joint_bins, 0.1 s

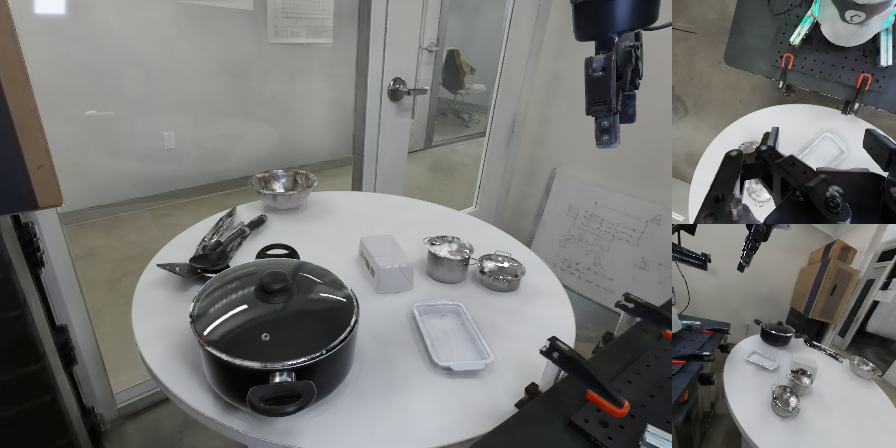R joints 2 -43 6 -159 -7 102 -4, 250 -7 388, -22 -21 -95, -26 95 -15, 81. Camera 33 541 504, 74 -51 -44, -56 -83 2

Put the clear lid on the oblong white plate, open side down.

126 138 126 131 129 137 129 255
